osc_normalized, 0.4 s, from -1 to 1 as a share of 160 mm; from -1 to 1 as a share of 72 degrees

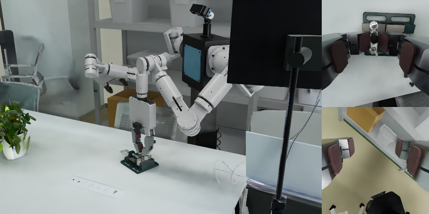R 382 -558 181, -49 -61 -62, -87 28 41, 101. L 461 260 81, 1 0 -100, 34 -94 0, 19. Camera 903 1738 885, -32 -88 -34, -94 34 0

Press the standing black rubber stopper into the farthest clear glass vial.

[0.000, 0.000, 0.000, 0.000, 0.000, 0.000, -1.00, 0.007, 0.006, -0.003, 0.000, 0.000, 0.000, 0.64]
